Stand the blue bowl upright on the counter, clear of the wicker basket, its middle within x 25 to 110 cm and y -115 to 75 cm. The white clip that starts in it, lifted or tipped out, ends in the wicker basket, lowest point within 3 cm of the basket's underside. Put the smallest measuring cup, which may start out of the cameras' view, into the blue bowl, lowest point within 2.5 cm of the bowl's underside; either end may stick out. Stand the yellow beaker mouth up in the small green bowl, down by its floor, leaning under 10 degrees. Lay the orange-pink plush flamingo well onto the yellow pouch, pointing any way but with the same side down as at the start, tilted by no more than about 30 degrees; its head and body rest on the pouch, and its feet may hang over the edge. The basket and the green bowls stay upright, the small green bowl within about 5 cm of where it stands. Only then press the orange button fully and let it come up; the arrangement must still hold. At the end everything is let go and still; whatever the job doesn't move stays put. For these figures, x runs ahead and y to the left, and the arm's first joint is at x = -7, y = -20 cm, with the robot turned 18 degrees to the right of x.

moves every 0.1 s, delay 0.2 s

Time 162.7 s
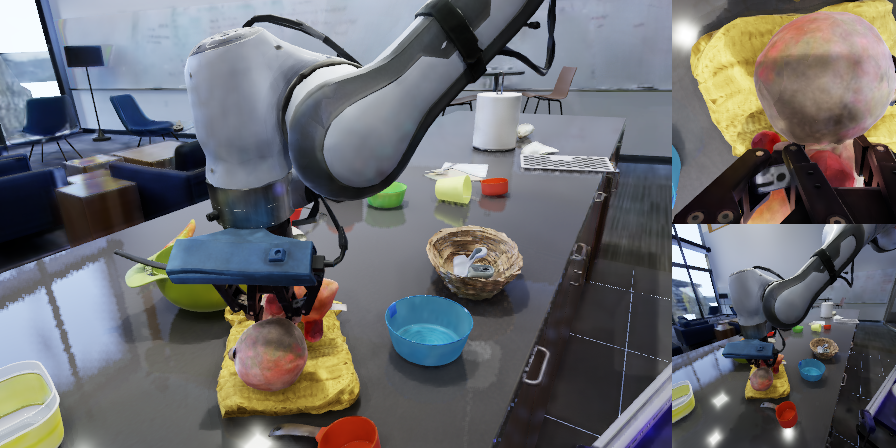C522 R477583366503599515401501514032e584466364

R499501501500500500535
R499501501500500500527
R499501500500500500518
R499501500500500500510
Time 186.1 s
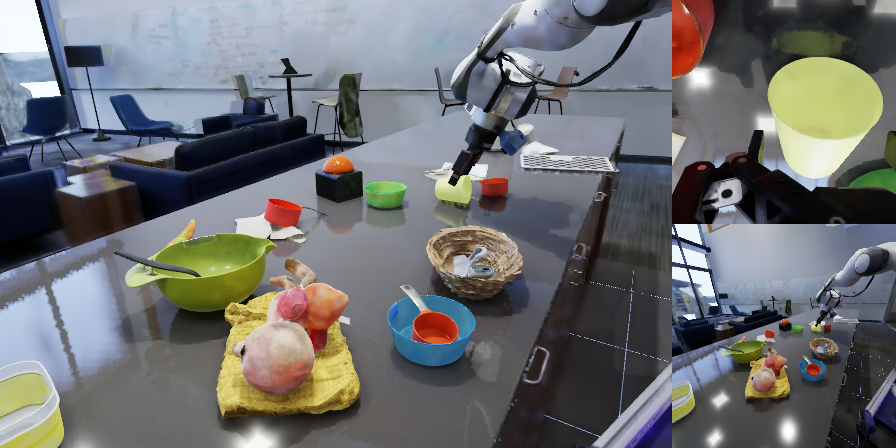C522 R578587536468592521445500417084e607478415

R498509503
R498506502
R499503502500500500460
R500501502500500500460
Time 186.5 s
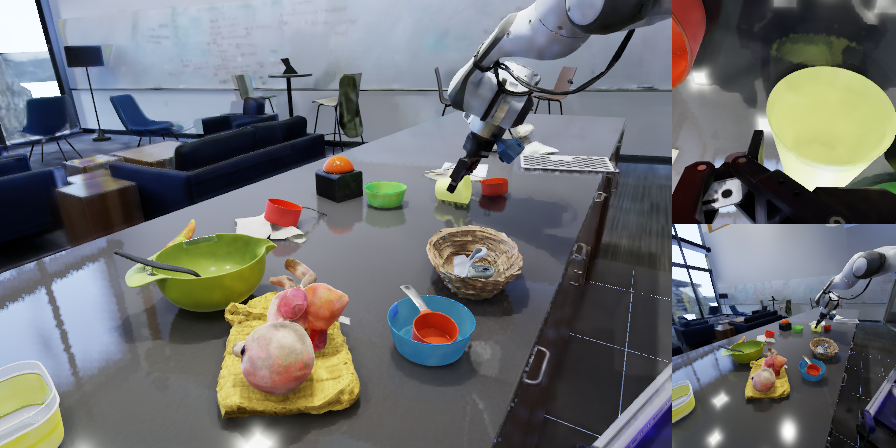C522 R577592537468592521445500417084e606480417

R500501502500500500460
R500501501500500500460
R499502501500500500460
R499501501500500500460
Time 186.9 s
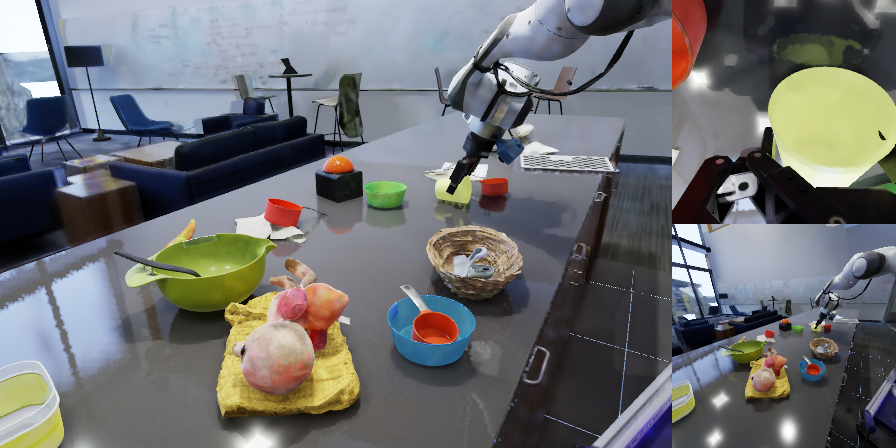C522 R577592537468592521445500417070e606481417

R500501501500500500460
hold
hold
hold
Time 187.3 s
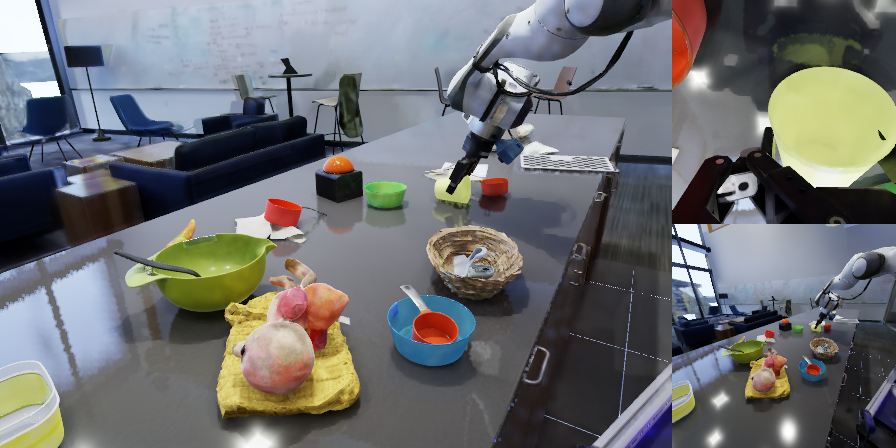C522 R577592537467592522445500417070e606481417

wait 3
R500501500
hold
R500497500
R500492499
R500482499
R500472499
R500475499
R501484498
R501494499
R500495499
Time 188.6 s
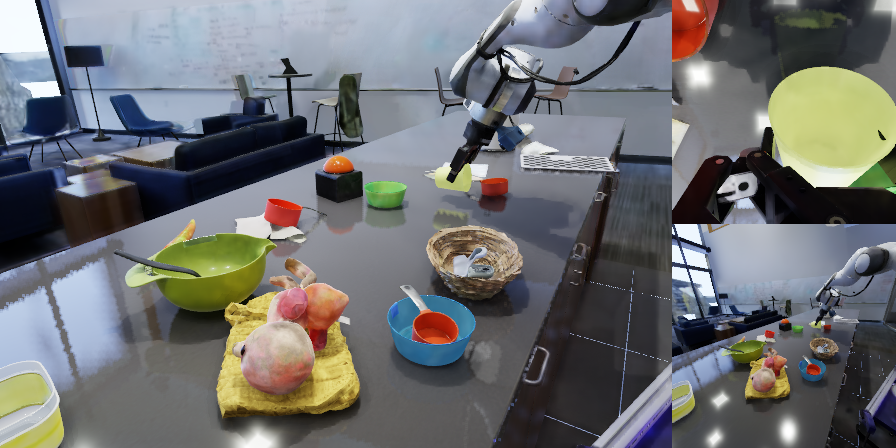C522 R577583537467592521445500417070e607478415

R499496499
R500497499
R500497499
R500497499
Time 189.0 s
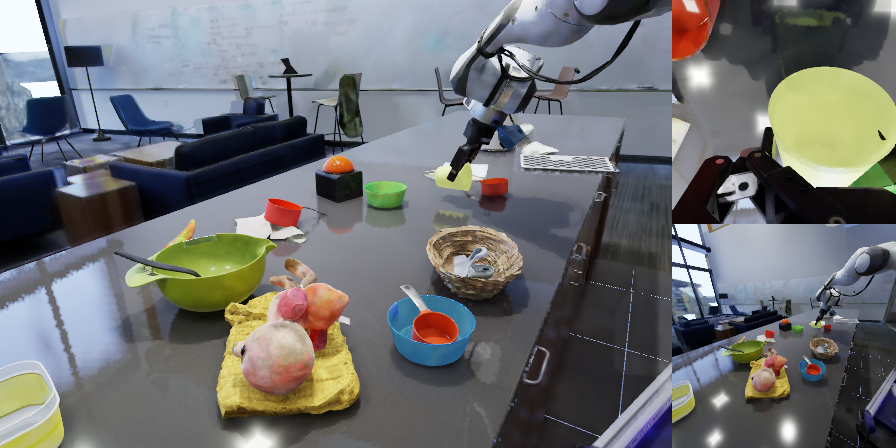C522 R577583537467592521445500417070e607477414

hold
hold
hold
hold
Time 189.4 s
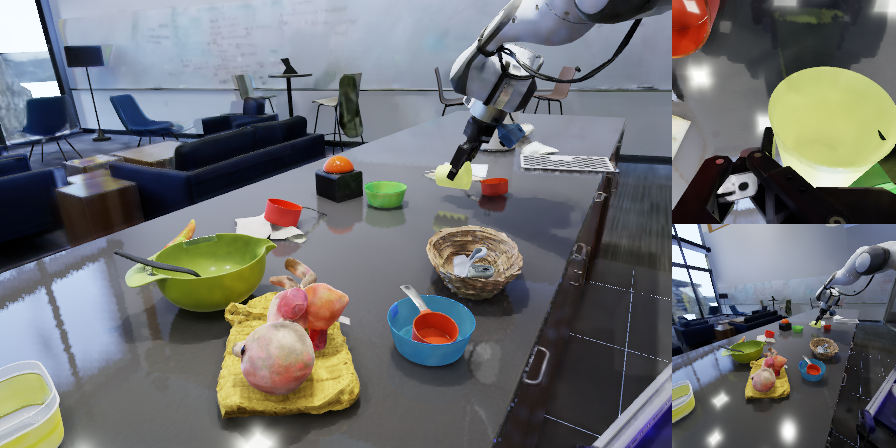C522 R577582537468592521445500417070e607477414

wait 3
R500499500499498499490
R499497500499496498490
R496493500497492495490
R494491501496490493490
R491490502495487490490
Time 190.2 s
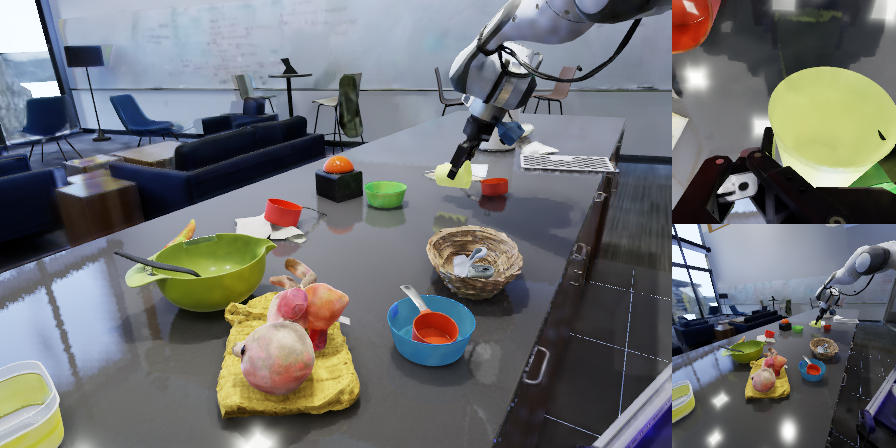C522 R577581537469593519448500414070e607477414

R490490502495485489490
R488491501495485488490
R487491502495485488490
R487493501496485487490
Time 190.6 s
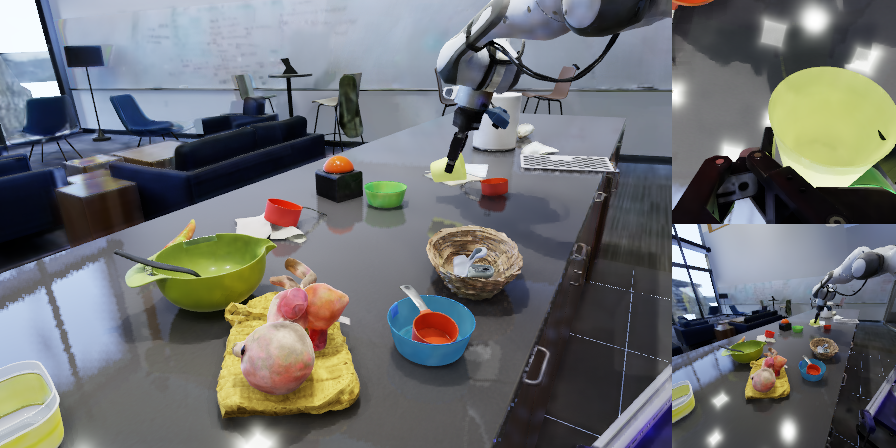C522 R573577536480598508467501406070e605482417

R487493502497485488490
R487494502498485488490
R487494502498485487490
R486495502499485487490
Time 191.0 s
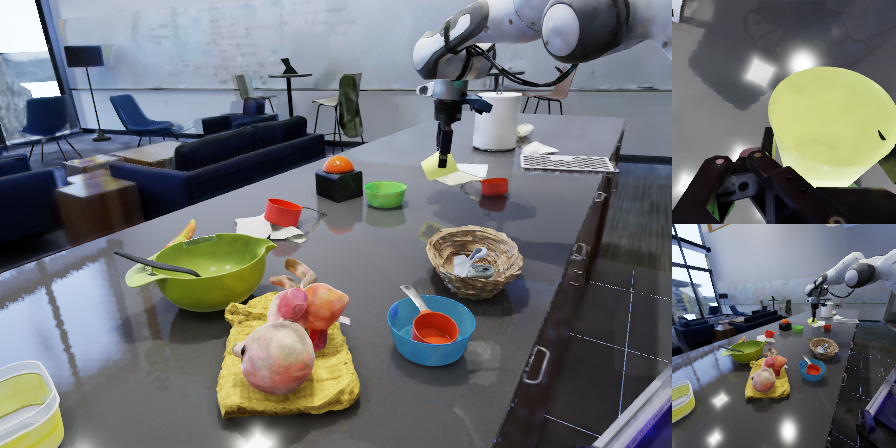C522 R567573536497600501489500401070e600490421

R485495502500484488490
R486495502501484488490
R487495502502485487490
R486496502503485487490
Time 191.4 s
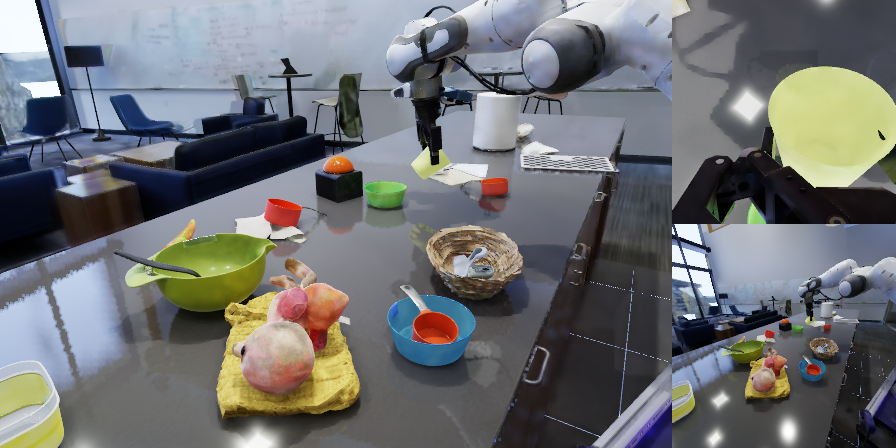C522 R560571536515599502512500401070e594499423

R485496501503485488490
R486496501503485489490
R487497502504485488490
R486499502505485488490
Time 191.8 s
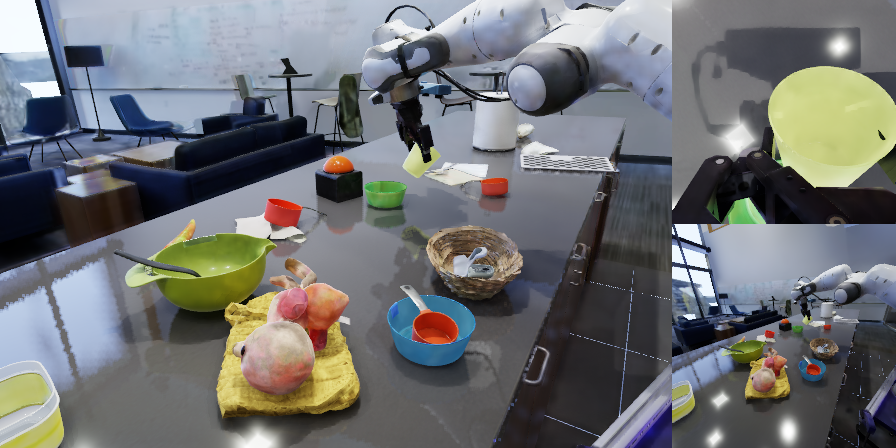C522 R555569537529595510532500405070e589505423

R485500501506485489490
R486499501506485490490
R487498501506484490490
R486500501507484490490
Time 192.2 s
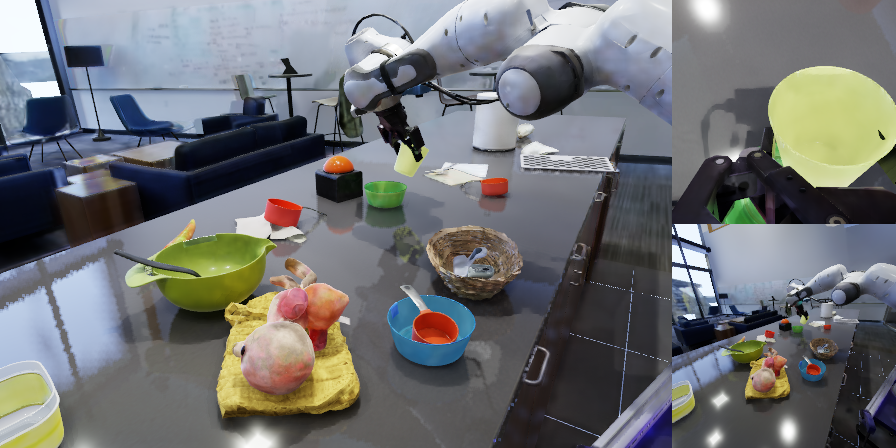C522 R548568537541588525552500415070e582505418

R485502501508485491490
R486502500509485491490
R487502501509485492490
R487505500510485493490
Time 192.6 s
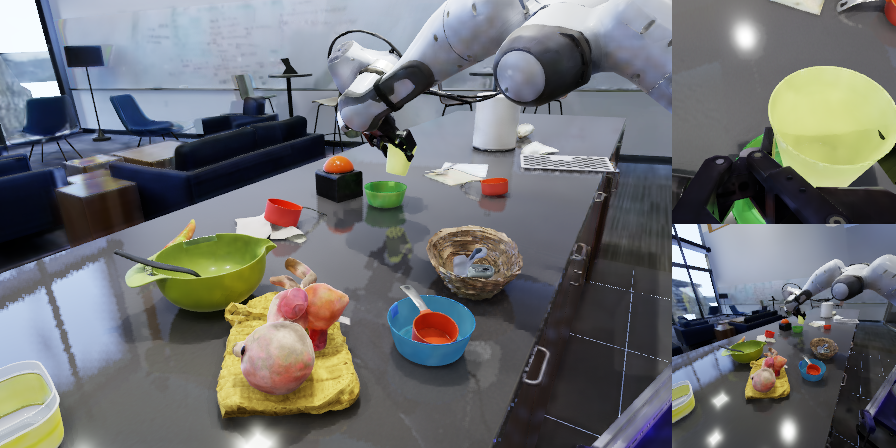C522 R540567538545576547573500431070e577498409

R487507501510485493490
R489510501511485493490
R491512501511485494490
R495515501509487496490
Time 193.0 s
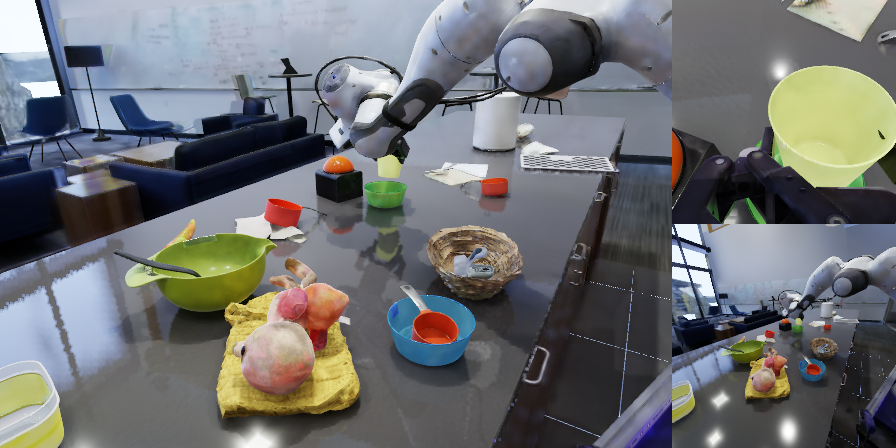C522 R533569538539563567586500449070e573494401

R497518501507490497490
R498521502505494498490
R499521501503497499490
R499517501
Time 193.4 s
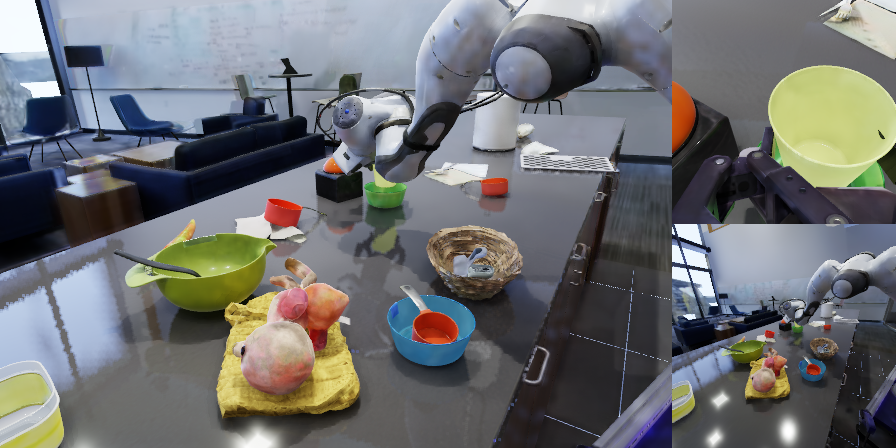C522 R531574538530554579593500464070e570494397

R500512501
R500510502
R500510502
R499508502
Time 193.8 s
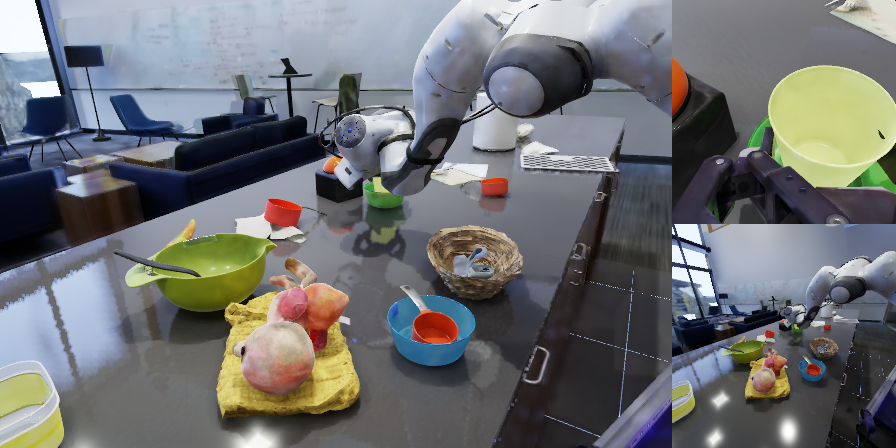C522 R531582538529552581594500466070e568498397

R499508502
R500508502
R500509502
R500506502
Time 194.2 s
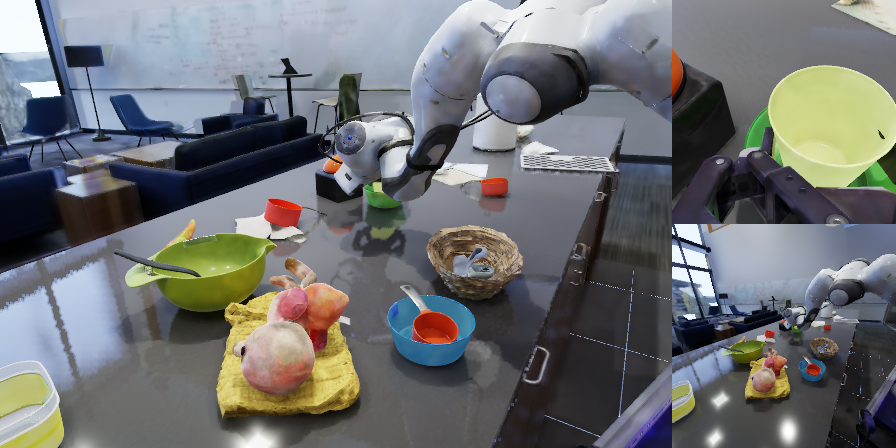C522 R530585538529551581594500466070e567500397

R499502501501500499515
R500503501500500499515
R500503501500500500515
R500502501500500500509
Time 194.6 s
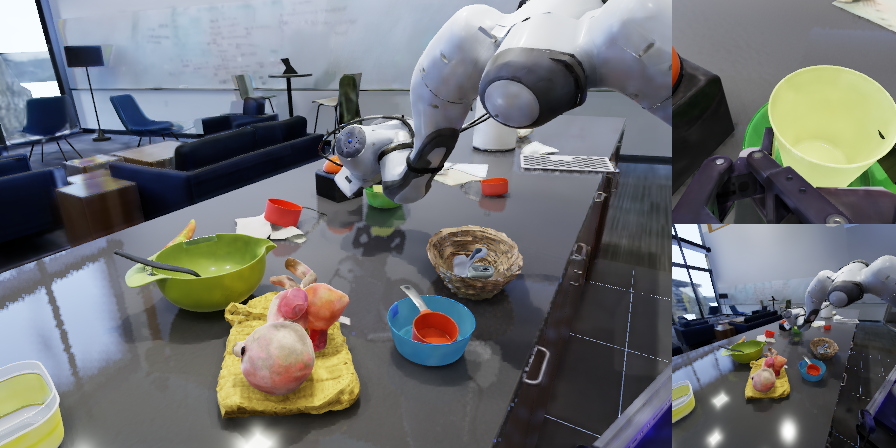C522 R531586538529551581594500466070e567501397

hold
hold
hold
hold
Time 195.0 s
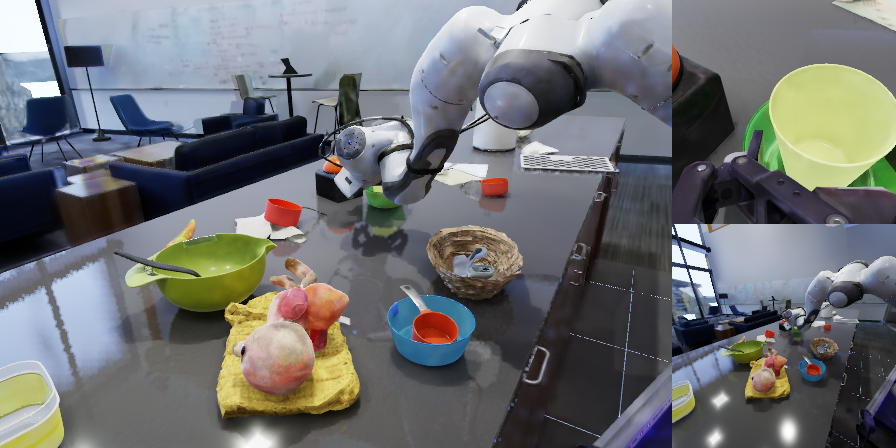C522 R530587538529551581594500466084e567501397

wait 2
R499497498
R499494496
R497486491
R497480487
R496476485497501502500
R495477486494503503500
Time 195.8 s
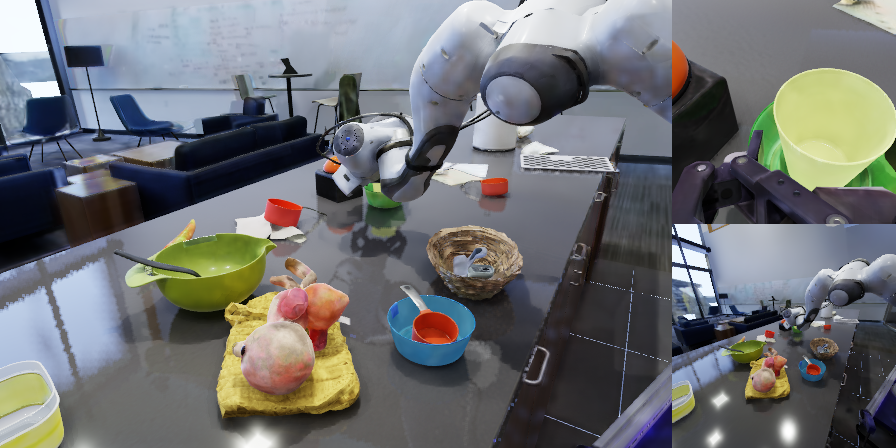C522 R529584537529551581594500466084e567499397

R494481492490505506500
R491484497489506509500
R490488504488507511500
R489489506487507512500
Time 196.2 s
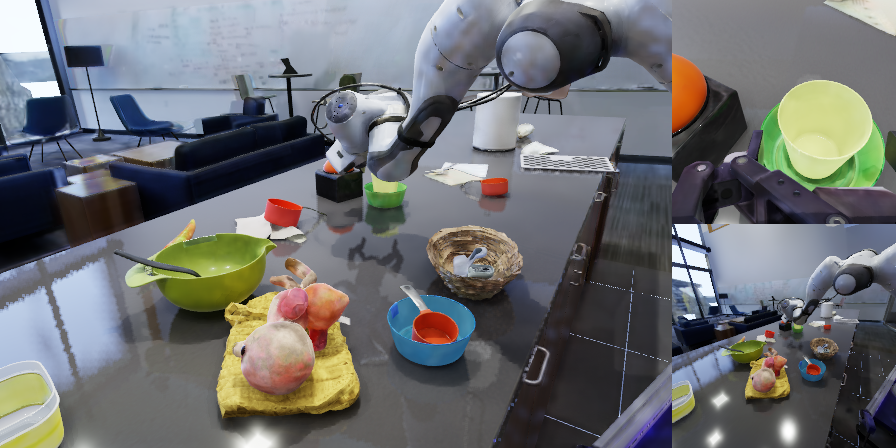C522 R526574532529560574592503461084e571492396

R486491507488507513500
R486492509489508514500
R486495509490508514500
R486494510491508514500
